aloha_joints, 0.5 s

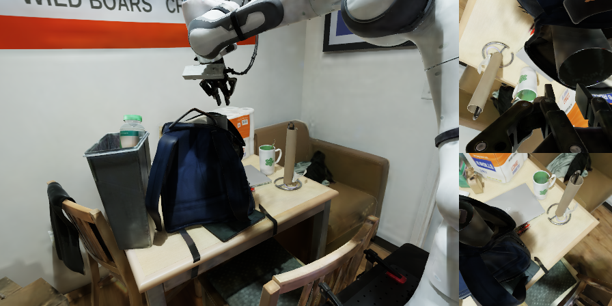R joints 1 24 15 -76 -32 105 73, 720 50 446, 21 -35 -91, 83 56 -2, 31. Camera -61 516 588, 80 -49 -35, -54 -84 -4
[0.014, 0.414, 0.254, -1.324, -0.563, 1.835, 1.276, 0.34]

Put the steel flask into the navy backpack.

[0.026, 0.443, 0.260, -1.209, -0.537, 1.740, 1.220, 0.34]
